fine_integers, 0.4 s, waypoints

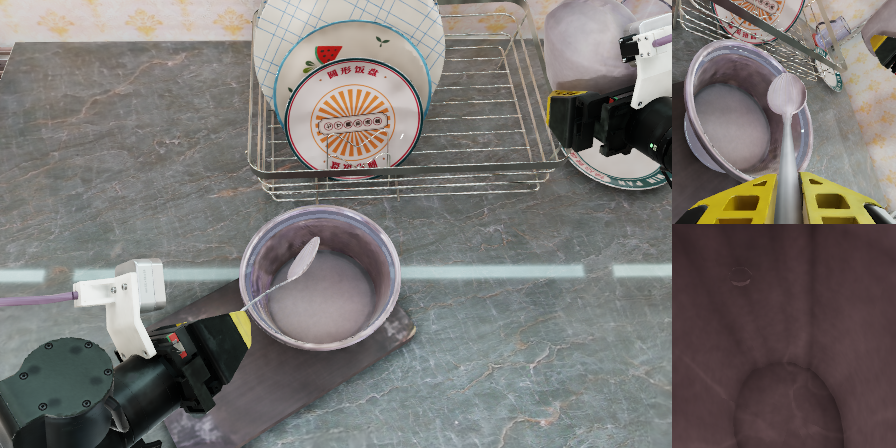R 474 -278 205, 87 32 -37, 35 -94 2, 79. L 208 101 179, 72 -60 -36, -20 -67 72, 9. Camera -9 5 707, 52 0 -85, 0 -100 0
47374,-27820,20453,-24154,-4616,-16477,7909,20839,10124,17884,20794,1878,10108,909

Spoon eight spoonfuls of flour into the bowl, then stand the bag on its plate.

49652,-31935,18843,-24129,-5136,-16215,3858,20832,10038,17883,21882,-4492,13533,0
